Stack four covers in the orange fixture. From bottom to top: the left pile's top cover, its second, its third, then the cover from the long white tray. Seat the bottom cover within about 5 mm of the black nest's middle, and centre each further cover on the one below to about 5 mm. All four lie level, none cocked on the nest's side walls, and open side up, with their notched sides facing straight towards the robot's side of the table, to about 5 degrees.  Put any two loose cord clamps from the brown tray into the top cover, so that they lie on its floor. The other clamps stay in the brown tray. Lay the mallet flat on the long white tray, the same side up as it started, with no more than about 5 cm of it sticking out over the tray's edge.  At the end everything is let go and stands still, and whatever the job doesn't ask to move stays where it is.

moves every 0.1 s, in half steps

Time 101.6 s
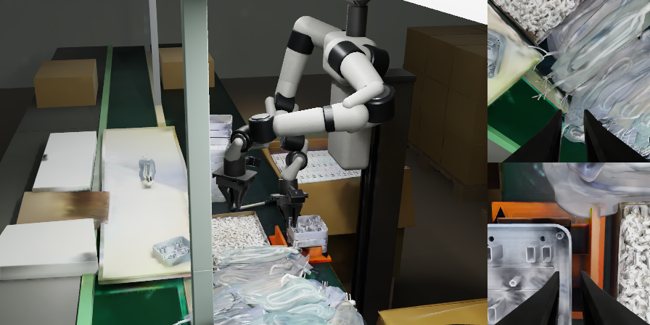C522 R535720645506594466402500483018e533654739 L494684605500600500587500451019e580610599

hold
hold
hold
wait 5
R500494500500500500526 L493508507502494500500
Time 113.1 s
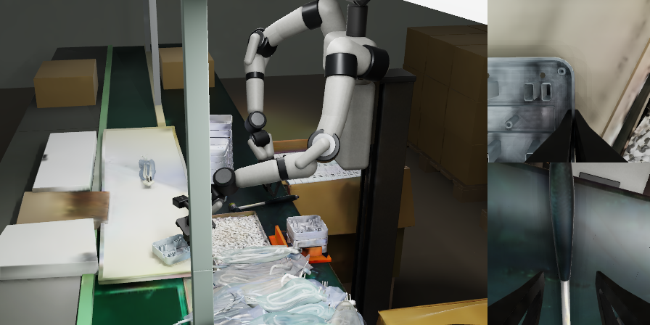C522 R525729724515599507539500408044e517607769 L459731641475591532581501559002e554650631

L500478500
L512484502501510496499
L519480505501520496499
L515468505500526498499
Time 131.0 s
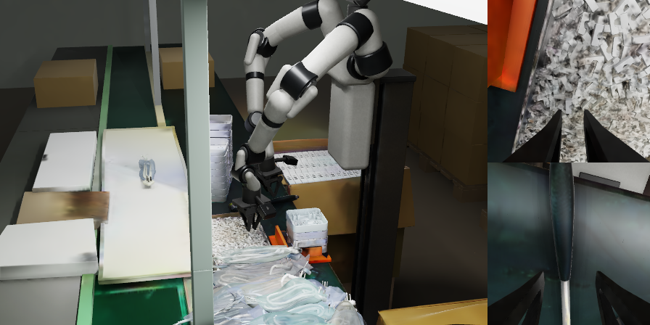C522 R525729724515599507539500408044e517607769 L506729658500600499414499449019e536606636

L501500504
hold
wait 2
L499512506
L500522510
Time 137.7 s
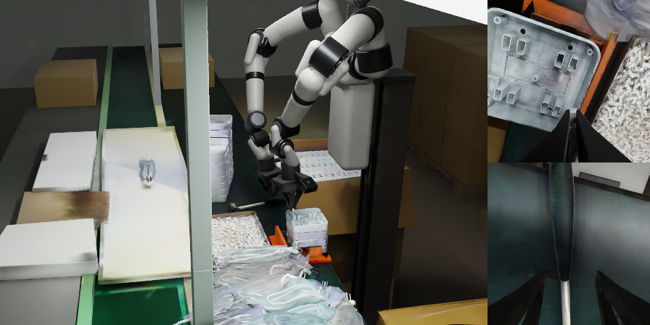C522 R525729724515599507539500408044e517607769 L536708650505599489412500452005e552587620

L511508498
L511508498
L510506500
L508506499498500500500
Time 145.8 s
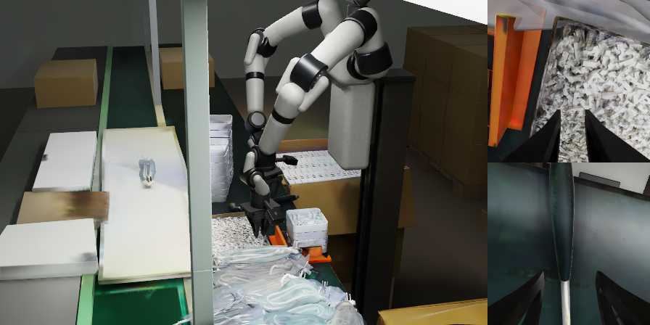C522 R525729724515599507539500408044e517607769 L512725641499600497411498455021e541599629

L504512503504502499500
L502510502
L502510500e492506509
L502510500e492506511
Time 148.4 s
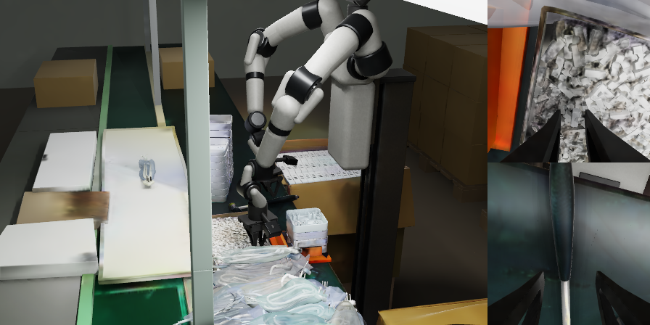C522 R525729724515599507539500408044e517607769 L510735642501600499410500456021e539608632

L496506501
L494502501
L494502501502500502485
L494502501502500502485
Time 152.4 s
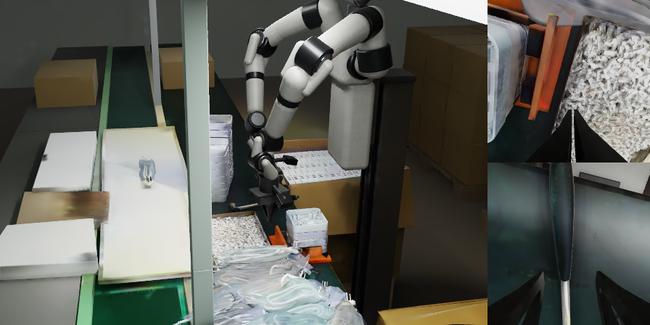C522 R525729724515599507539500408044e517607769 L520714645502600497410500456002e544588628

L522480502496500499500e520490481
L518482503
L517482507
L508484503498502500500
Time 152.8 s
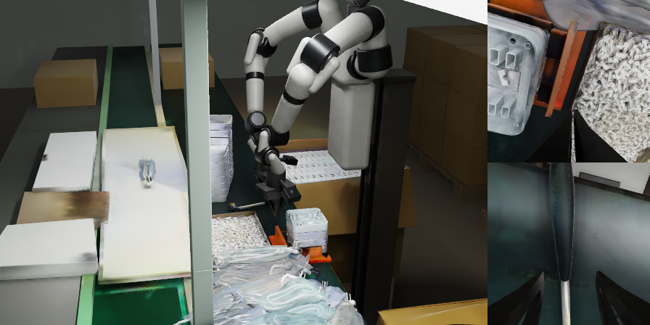C522 R525729724515599507539500408044e517607769 L524711646502600495410500456002e548586625

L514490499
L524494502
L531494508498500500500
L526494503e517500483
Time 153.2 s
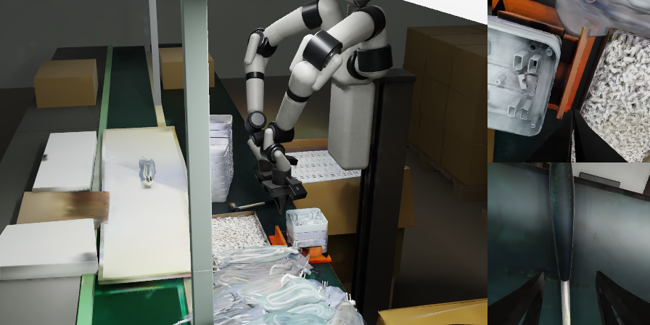C522 R525729724515599507539500408044e517607769 L529709646503600493410500457002e549584625

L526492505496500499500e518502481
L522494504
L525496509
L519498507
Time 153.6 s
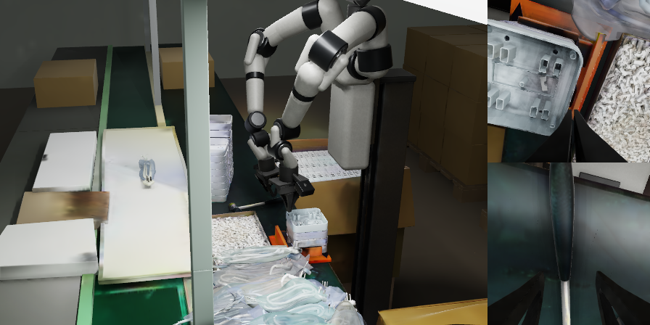C522 R525729724515599507539500408044e517607769 L534708647503600493410500456002e552583622

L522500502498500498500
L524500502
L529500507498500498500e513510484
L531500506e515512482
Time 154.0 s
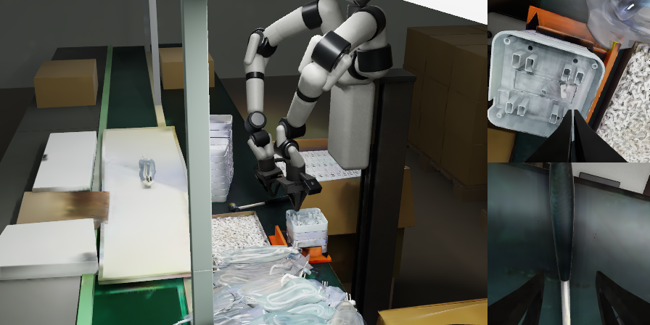C522 R525729724515599507539500408044e517607769 L540708648505599491410500456002e554584621

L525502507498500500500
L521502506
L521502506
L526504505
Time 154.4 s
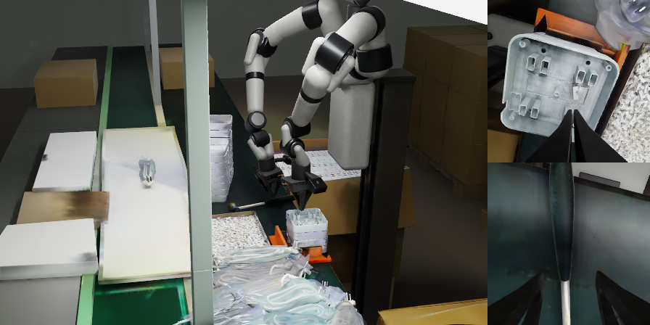C522 R525729724515599507539500408044e517607769 L543707649504599490410499457002e555584619

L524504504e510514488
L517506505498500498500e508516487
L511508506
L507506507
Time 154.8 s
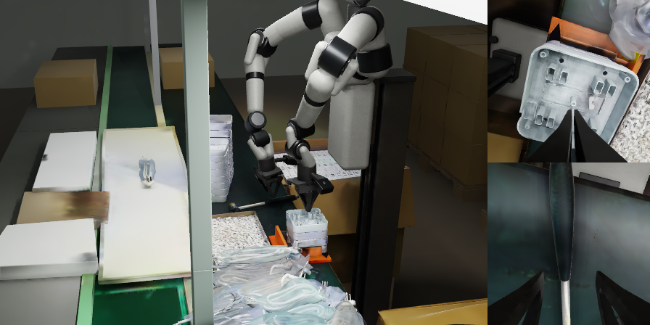C522 R525729724515599507539500408044e517607769 L548708649506599488410500456002e557586617

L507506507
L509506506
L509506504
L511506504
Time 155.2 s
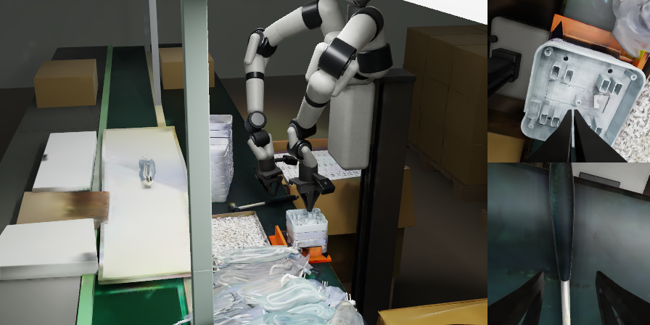C522 R525729724515599507539500408044e517607769 L549709650505599488410499456002e557587617

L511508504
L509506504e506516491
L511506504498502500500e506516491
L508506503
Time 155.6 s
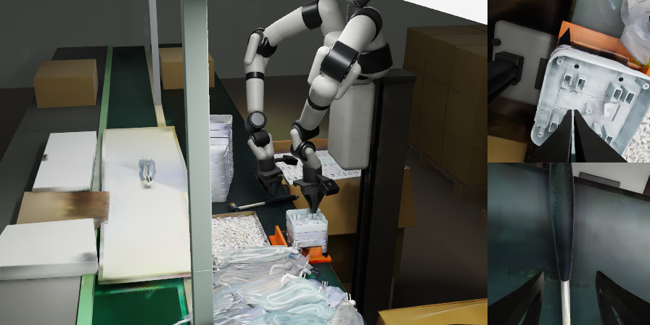C522 R525729724515599507539500408044e517607769 L552710649506599487410500456002e558589616

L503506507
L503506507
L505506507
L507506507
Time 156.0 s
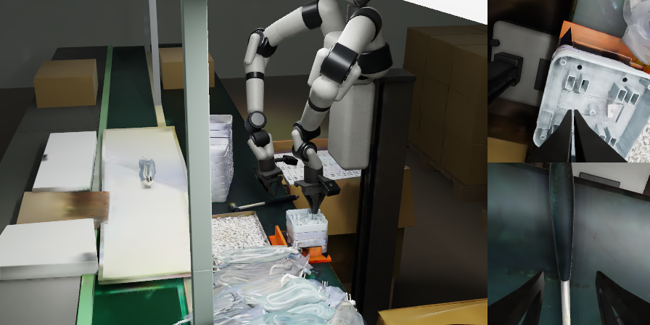C522 R525729724515599507539500408044e517607769 L553711650505599487410499457002e558590616

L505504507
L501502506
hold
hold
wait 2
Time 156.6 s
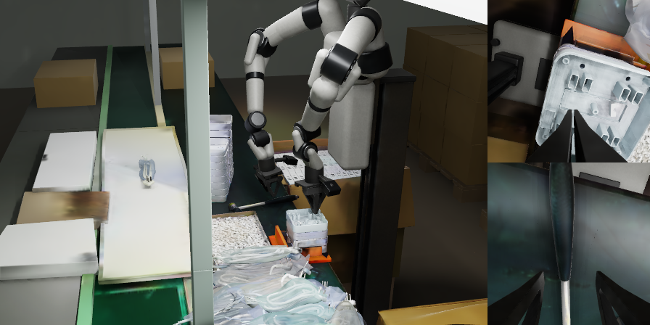C522 R525729724515599507539500408044e517607769 L553711650505599487410499457002e558590616

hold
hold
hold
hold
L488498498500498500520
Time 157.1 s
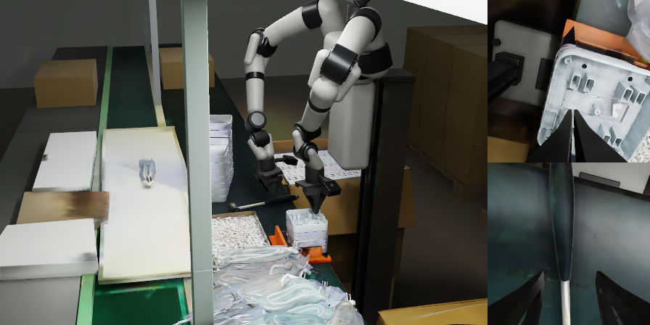C522 R525729724515599507539500408044e517607769 L553711650505599487410499457005e558590616

L476494496500496500520
L466492496502496500513
L469492490502494498500
L467490490
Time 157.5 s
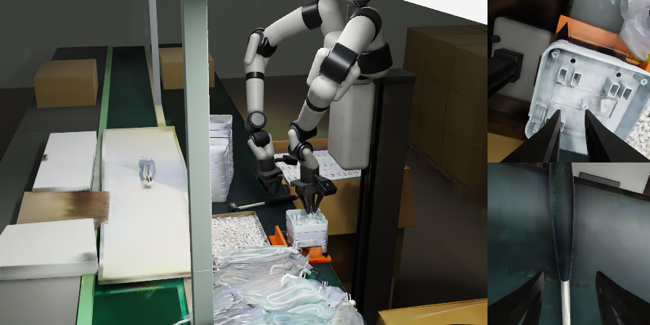C522 R525729724515599507539500408044e517607769 L549710650506599489411500455021e558589616

L463490493502496502500
L463490493
L467490494502496502500
L465492494502494502500
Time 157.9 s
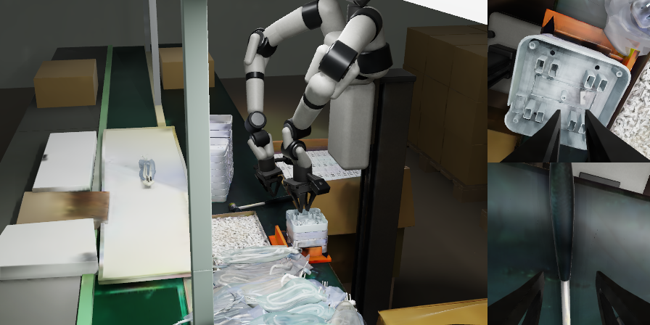C522 R525729724515599507539500408044e517607769 L544709649505599489412500453021e557588616

L465494494502494500500
L463496491502494500500
L464496496502494500500
L464496496502494500500
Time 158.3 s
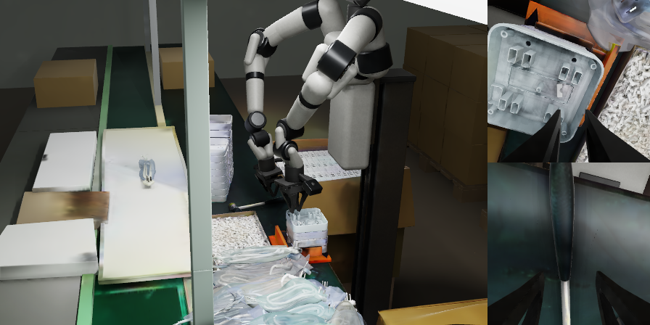C522 R525729724515599507539500408044e517607769 L537708647505599490414499450021e556588617

L468496496504494501500
L470496497504494501500
L470496497
L468502496502494500500
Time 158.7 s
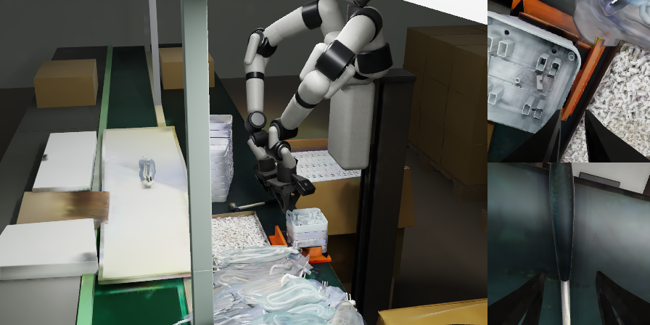C522 R525729724515599507539500408044e517607769 L531708646504600491415499447021e555588617

L470506499504492501500
L472510499504492501500e484502511
L476512500504492499500e481502513
L476512498504494499500
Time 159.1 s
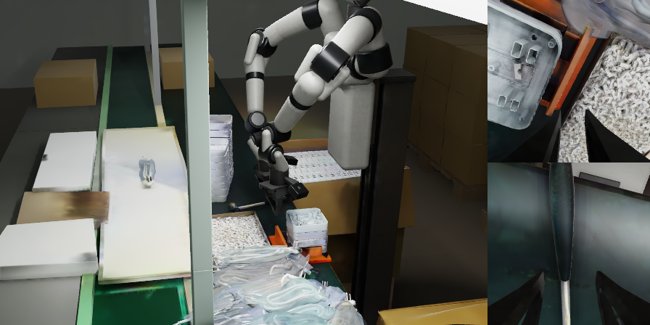C522 R525729724515599507539500408044e517607769 L526710646503600494418499443021e553590619

L470508495504494501500
L470510497504492501500
L475508502504494501500
L481514503504494499500
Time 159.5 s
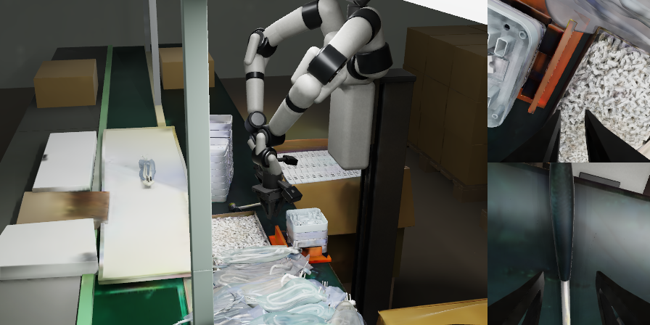C522 R525729724515599507539500408044e517607769 L520712644502600495420498440021e551592620

L484522501504494499500
L484526501504494501500
L485526503504494501500e483516513
L484524501504494501500e481514515
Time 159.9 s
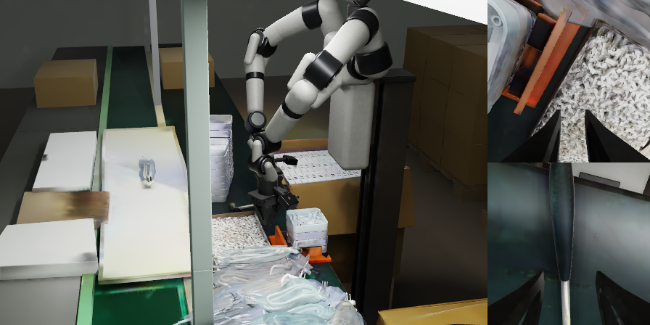C522 R525729724515599507539500408044e517607769 L517717645501600497423499437021e549596621

L484522499
L486520498502496500500
L491520503502494498500
L489516504
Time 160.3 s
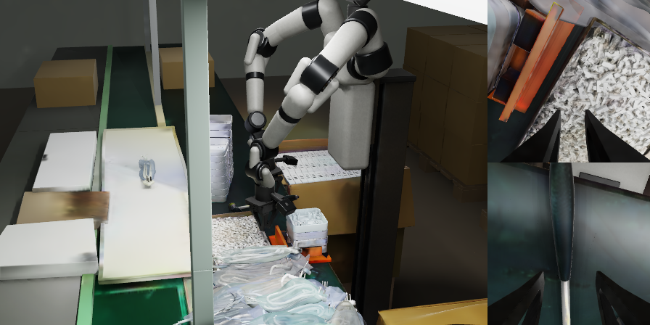C522 R525729724515599507539500408044e517607769 L515721644500600497424498435021e547599622

L487512504
L492514501502498498500
L494514501504498499500
L493512503
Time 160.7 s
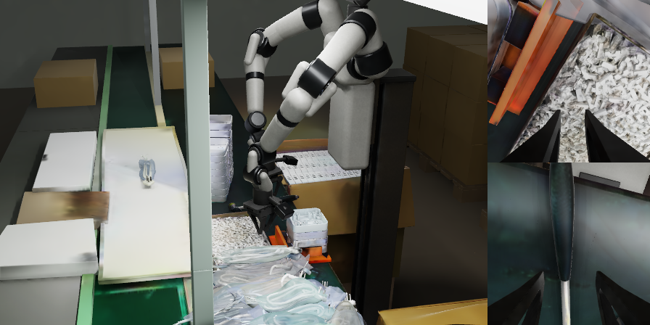C522 R525729724515599507539500408044e517607769 L514724644501600498425499434021e546601623

L493510503502498500500
L491510503
L490510500
L490508500
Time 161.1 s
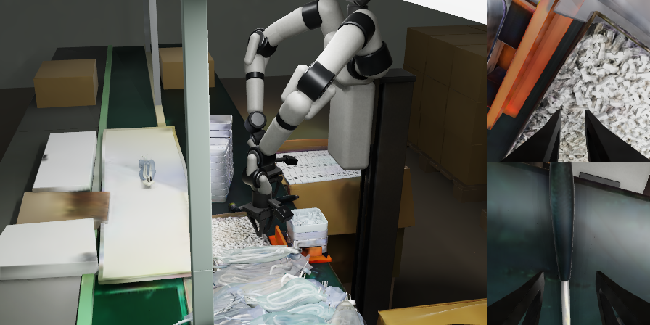C522 R525729724515599507539500408044e517607769 L513726644501600498426499433021e545603624

L492508501502498502500
L491508503
L492508499e490502512
L490508498e490502512
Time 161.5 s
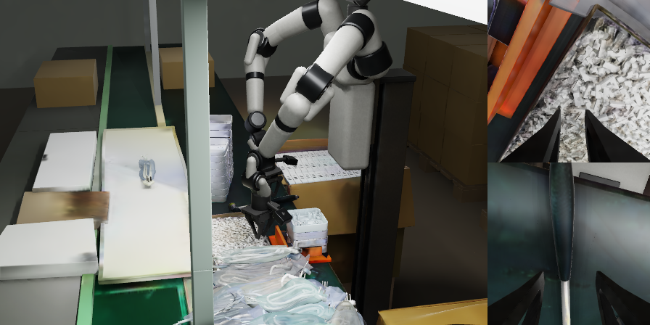C522 R525729724515599507539500408044e517607769 L513728644500600499426499432021e544605624

L494508501
L492506497
L492508499502498500500
L494508501
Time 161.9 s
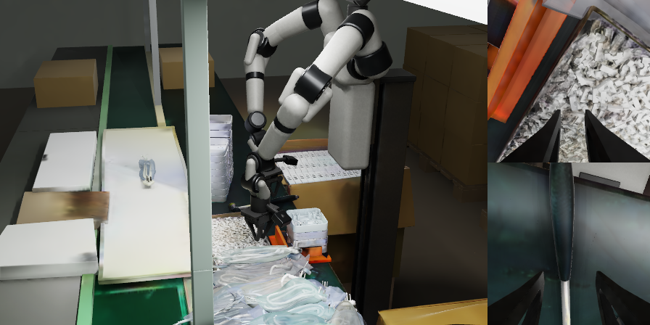C522 R525729724515599507539500408044e517607769 L512729643500600498427499432021e544605625

L495504503
L495500503
L495498503
L495498503
L494498501
L496498501
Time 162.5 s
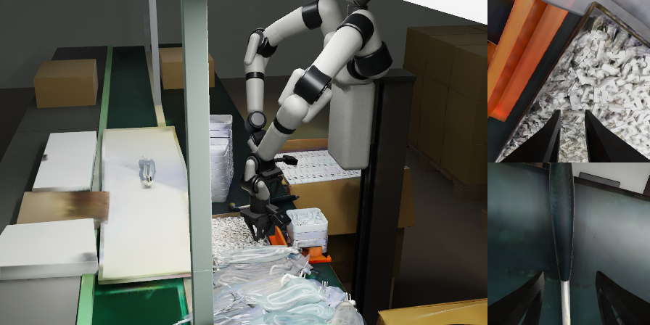C522 R525729724515599507539500408044e517607769 L511730644500600499427499432021e543606626

hold
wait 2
L500512500
L498524500
L502520500
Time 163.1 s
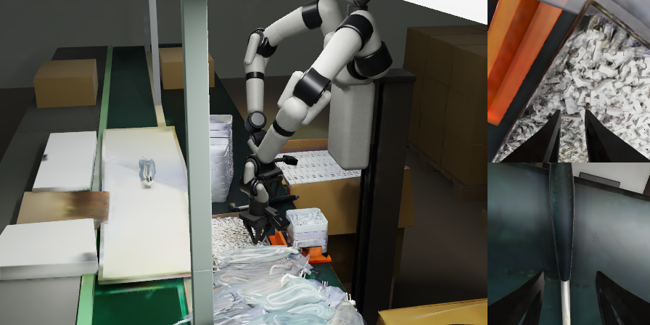C522 R525729724515599507539500408044e517607769 L511732643500600499427499432021e543608626

L506518503
L502518500
L502518500
L502514502
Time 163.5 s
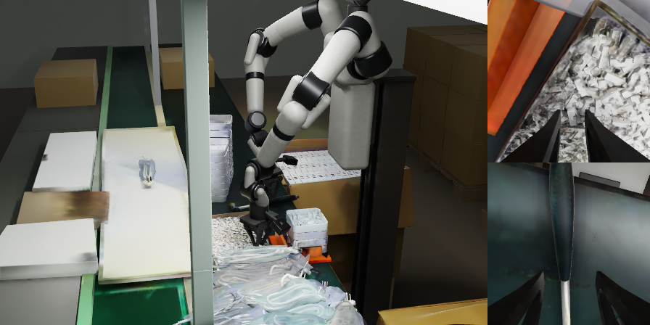C522 R525729724515599507539500408044e517607769 L511735643500600499427499432021e543610627

L500508502
hold
L500502500500500500485
L500502500500500500485
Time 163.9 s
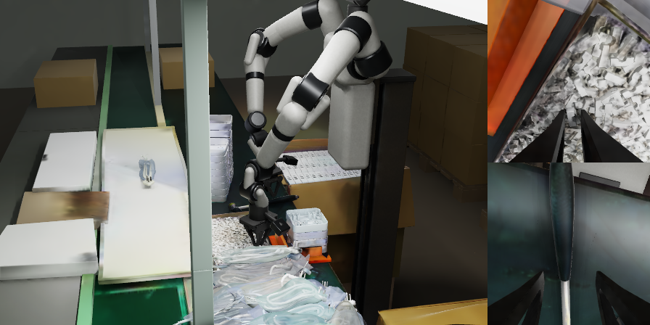C522 R525729724515599507539500408044e517607769 L511736643500600499427499432009e542611627

L502502500500500500493
L504502503
L504502501
L504502501
hold
L504490501
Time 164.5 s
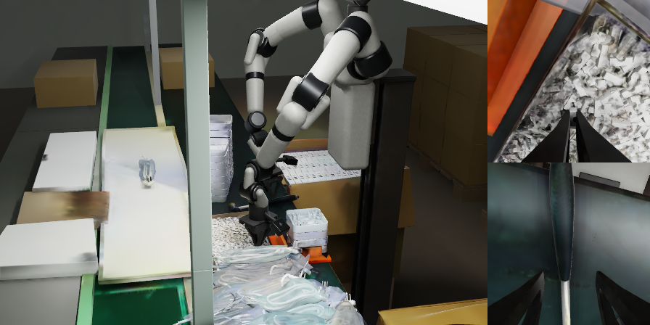C522 R525729724515599507539500408044e517607769 L511736643500600500427500432005e542611627

L502478500
L498466500
L492462488
L495462481
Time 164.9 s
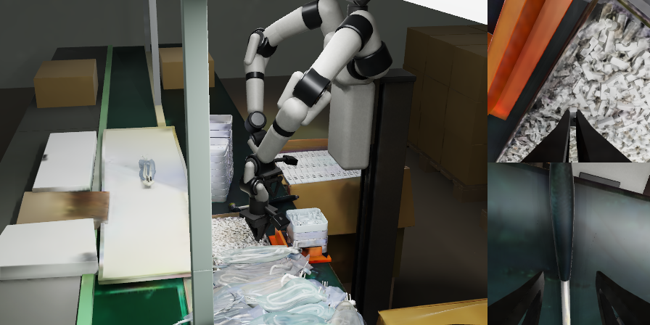C522 R525729724515599507539500408044e517607769 L511731646500600502426501432005e543607626

L499464486
L498468487
L496480489
L498490487
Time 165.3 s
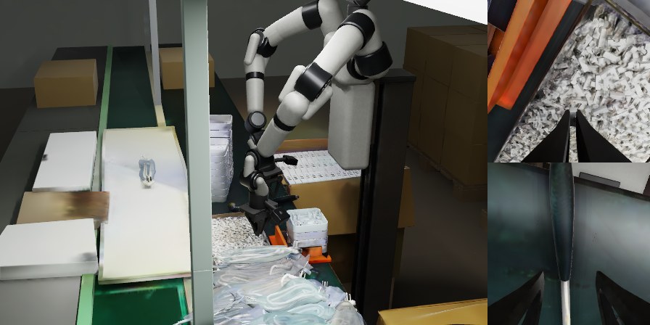C522 R525729724515599507539500408044e517607769 L511727645500600502426501432005e544604625

L500494490
L500494490
L500494490
L500494490
L499496492
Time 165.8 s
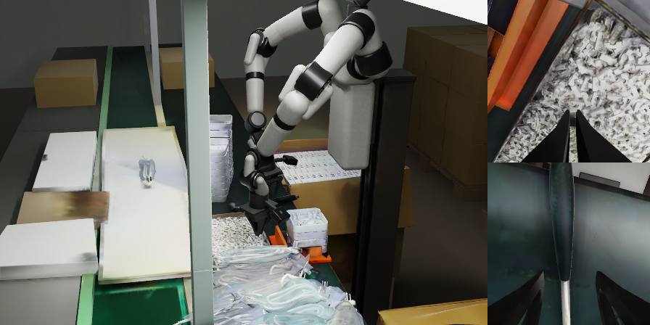C522 R525729724515599507539500408044e517607769 L511726644500600501427500432005e544603625

hold
hold
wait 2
L506490501
L512480502498502500500
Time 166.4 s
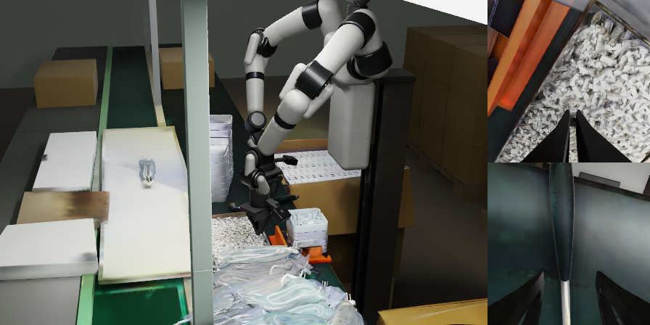C522 R525729724515599507539500408044e517607769 L512725645500600500426500432005e544602624

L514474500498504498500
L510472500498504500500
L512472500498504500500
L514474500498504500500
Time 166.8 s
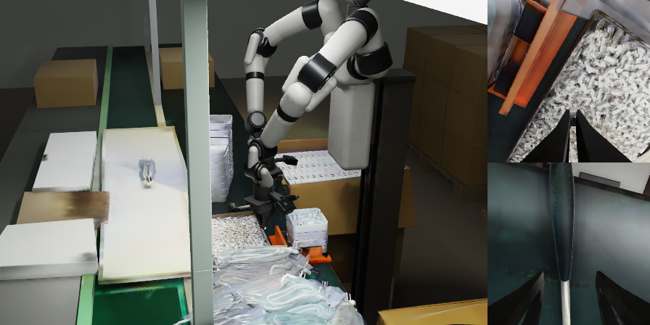C522 R525729724515599507539500408044e517607769 L515720645501600499424500435005e546597623

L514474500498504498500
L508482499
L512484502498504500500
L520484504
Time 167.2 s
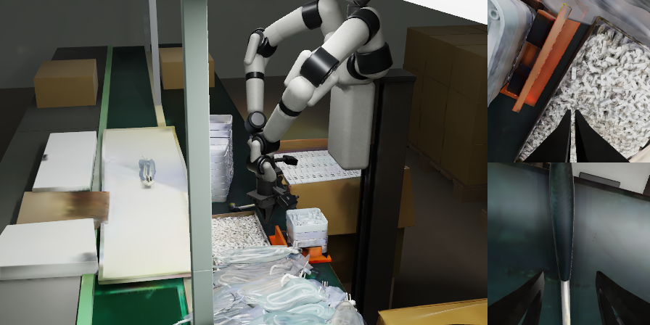C522 R525729724515599507539500408044e517607769 L518716645502600497423500437003e547593623

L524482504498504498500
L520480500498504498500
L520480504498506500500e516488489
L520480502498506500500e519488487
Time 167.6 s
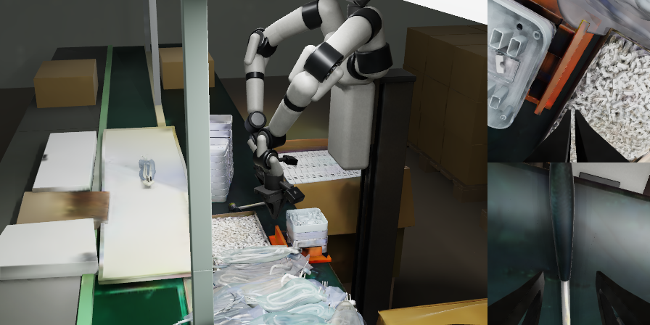C522 R525729724515599507539500408044e517607769 L524713646504600496421501439003e550590622

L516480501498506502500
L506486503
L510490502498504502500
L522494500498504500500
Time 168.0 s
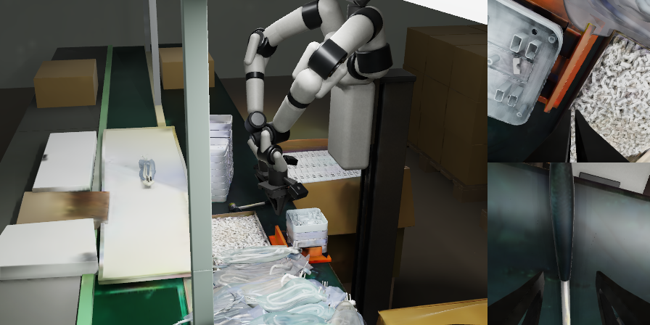C522 R525729724515599507539500408044e517607769 L527710647504600495419500441003e552588620

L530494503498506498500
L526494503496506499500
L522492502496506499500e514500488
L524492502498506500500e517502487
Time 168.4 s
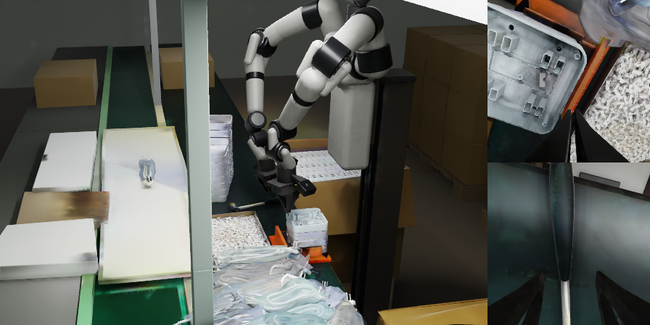C522 R525729724515599507539500408044e517607769 L533708647505600492417500444003e554587619

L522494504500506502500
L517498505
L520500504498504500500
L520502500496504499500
